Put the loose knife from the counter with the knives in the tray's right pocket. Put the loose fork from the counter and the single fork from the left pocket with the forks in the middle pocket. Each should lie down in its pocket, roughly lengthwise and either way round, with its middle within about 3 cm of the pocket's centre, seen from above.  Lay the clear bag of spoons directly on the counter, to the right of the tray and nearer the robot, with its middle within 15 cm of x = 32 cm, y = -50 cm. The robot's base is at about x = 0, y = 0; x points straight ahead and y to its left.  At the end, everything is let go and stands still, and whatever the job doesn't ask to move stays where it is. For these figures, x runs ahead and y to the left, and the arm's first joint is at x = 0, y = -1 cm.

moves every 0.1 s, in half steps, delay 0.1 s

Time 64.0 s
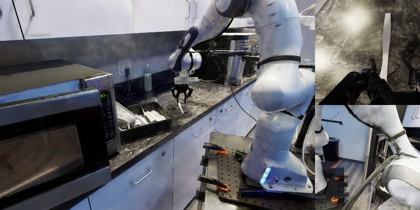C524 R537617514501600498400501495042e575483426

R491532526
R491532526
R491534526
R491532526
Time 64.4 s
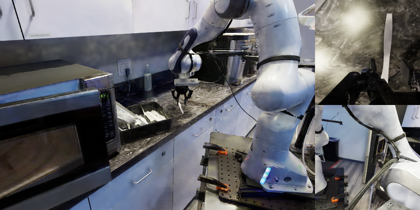C524 R537620513501600498400501495042e574484427

R489534527
R489534527
R489530527
R490528528
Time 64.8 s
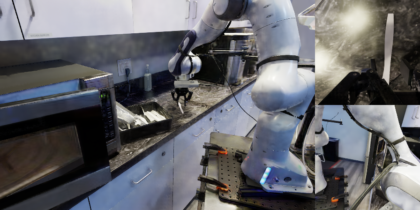C524 R537622513501600498400501495042e574485428

R490526528
R490526528
R490528528
R489528527
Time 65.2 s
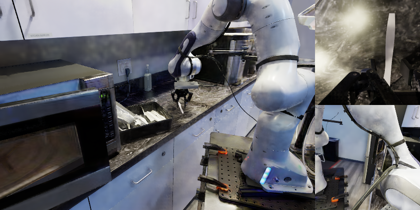C524 R537624513501600498400501495042e573486429

R489530527
R489530527
R489530527
R491532526
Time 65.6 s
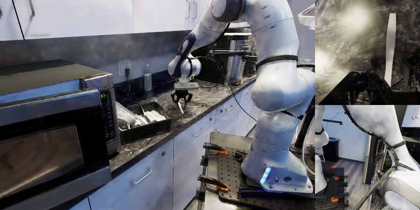C524 R537626513501600498400501495042e573487429

R491536526
R491540526
R491544526
R500500500500500500500
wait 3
R497500499
R496500501503500501500
R496500501503500501460
R496500501503500501460
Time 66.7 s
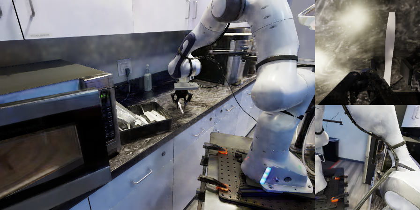C524 R537625514501600498400500495041e573487429

R497502502503500501461
R498504501503500501471
R498504501503500501481
R498504501503500501490
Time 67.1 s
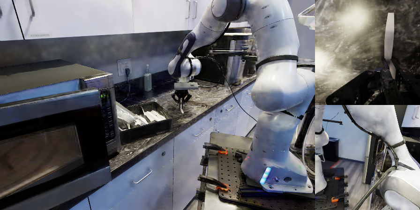C524 R537625514500600498400500495010e573487429

R497504502503500501490
R497504502503500501490
R497504502
R498504501
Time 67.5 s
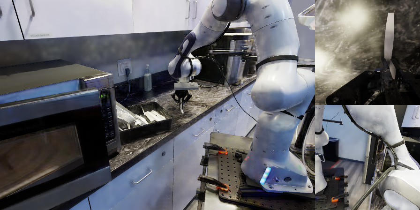C524 R537625514500600499400500495010e573486429

R498504501
R498506501
R498504501
R500504500
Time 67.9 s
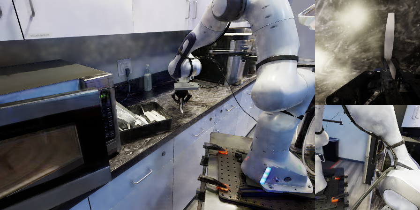C524 R536625514500600500400500495010e573486428

R500504500
R501504502
R501504502
R501504502
R501504502
R501504502
R501504502
R501504502
R501504502
R501504502
R501476502
R501446502
R500408500
R500372500
R491352482
R482346466498496497490
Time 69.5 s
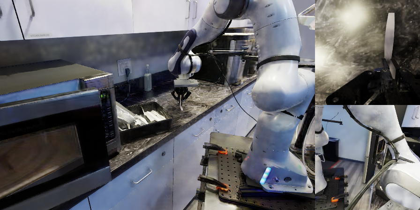C524 R535618514499600501400499495010e574484425

R470376443498490497490
R460410426498486497490
R462442422498484497490
R462464415498484494490
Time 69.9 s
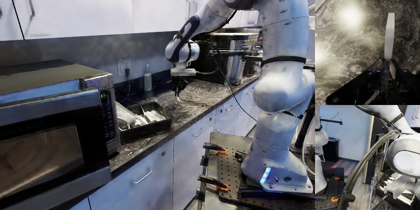C524 R528603509498600501401498490010e577478417

R462470415498484494490
R464472421499484496490
R461468420499484496490
R462466422501484497490
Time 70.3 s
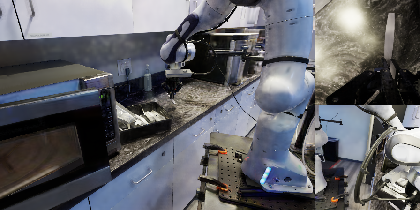C524 R519602497499600499402499481010e576476412

R463466426501484497490
R462466425502484496490
R460468426503484498490
R462468429503486498490
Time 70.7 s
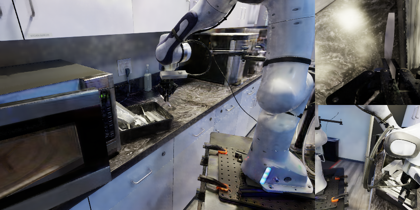C524 R510602486499600499404499472010e576474409

R461470427503484498490
R460472428503484498490
R461474435503484498490
R466496441504486499490
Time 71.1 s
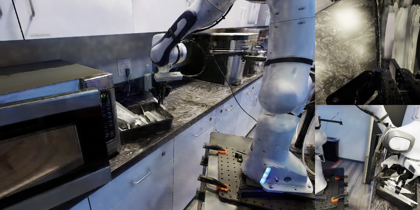C524 R502601475500600498407499464010e575473405

R472512451504488499490
R487512470506492498490
R494522487506496498490
R498526501
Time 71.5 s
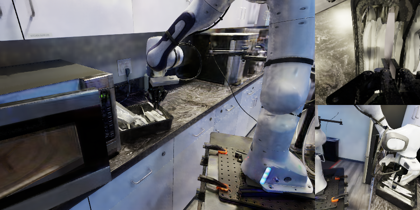C524 R497605466500600498409499459010e573474404

R499528506
R500518507
R500514507
R498508508
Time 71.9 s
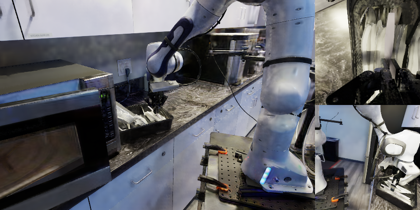C524 R497610466500600498409500459010e571475406

R500504507
R500504507
R500504507
R500504507
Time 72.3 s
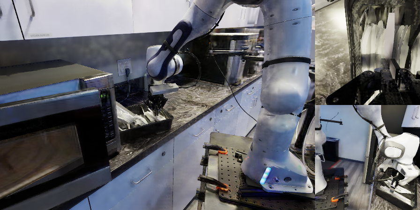C524 R497614466500600498409500459010e569476407

R501504509
R499498510
R499492510
R501490509
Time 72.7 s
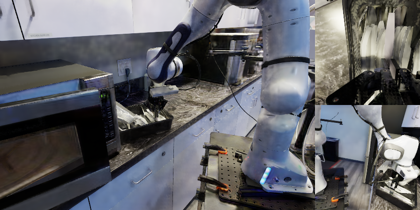C524 R497616466500600499409499459010e568477408

R501490509
R501490509
R500490507
R501490504
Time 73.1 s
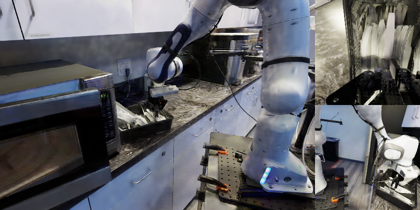C524 R497616466500600500409500459010e568477408

R501490504
R499490503
R501490502
R501492502
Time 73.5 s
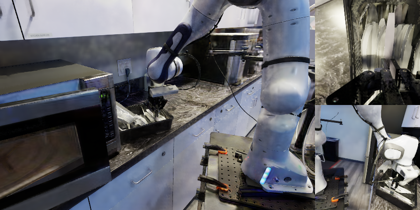C524 R497615466500600500409501459010e569477408

R501494502
hold
hold
hold
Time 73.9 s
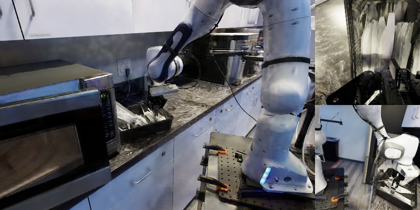C524 R496614467500600501409500459010e569476408

R502500496
R502500496
R502500496
R502500496
R503500498
R503500498
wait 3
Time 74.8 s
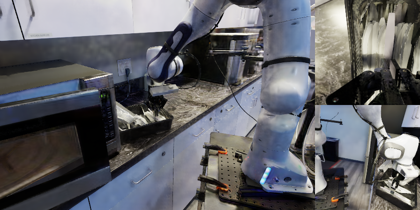C524 R497614467500600500409500459010e569476408

hold
hold
R500500500500498500514
R500500500500498500514
R500500500500498500514
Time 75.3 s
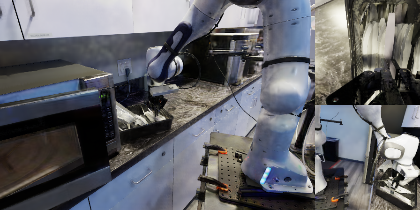C524 R497614467500600500409501459014e569476408

R500500500500498500505
hold
hold
hold
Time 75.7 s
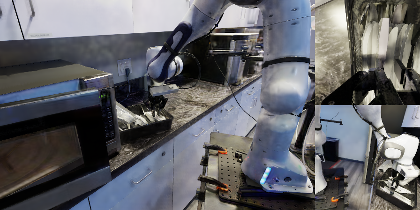C524 R497614467500600500409501458024e569476408

hold
hold
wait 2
R500472500
R500442500
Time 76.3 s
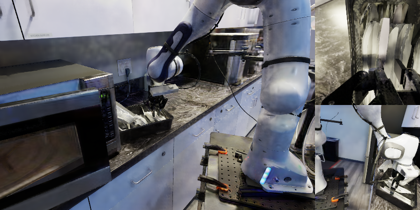C524 R497614467501600500409501458024e570476407

R492412496
R483392492
R468400485508484502513
R458418477516472502513
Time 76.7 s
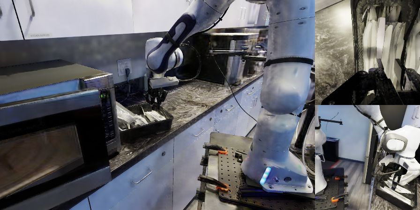C524 R496603466501600501410501457025e574473403

R447440468522460500522
R440456461523456499512
R435464457523454499523
R433466458524452501514
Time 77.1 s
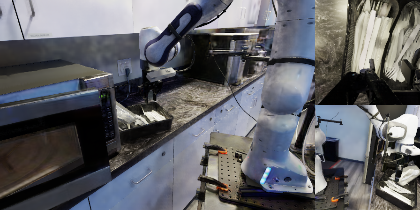C524 R489592462500599512420507441047e577471398

R431468462526452502524
R428468464525452505516
R428474464525452505523
R428480464525450505517
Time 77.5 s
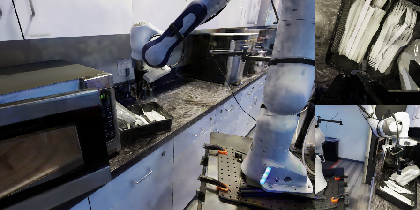C524 R481586457498597524437518425071e578470394

R424488462521456506512
R425496459516462506500
R431502462512470507500
R435510467509478506500
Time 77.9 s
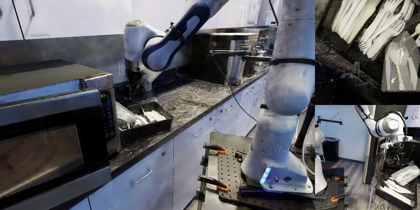C524 R472583452492594534454527416087e577470393

R439518473506484506500
R441524477503488505500
R443524480502490506500
R445524482500492507500
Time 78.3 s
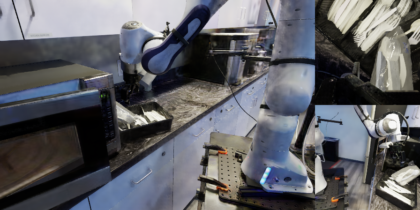C524 R468583448490592538462531413087e576470392

R447522482500494507500
R447520482500496507500
R449520481500496507500
R450520483498496508500
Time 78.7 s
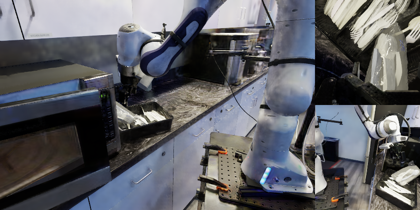C524 R465585447489592539465533412087e574471393

R457518486498498508500
R461516488498498508500
R465514490498500508500
R466512489498500508500
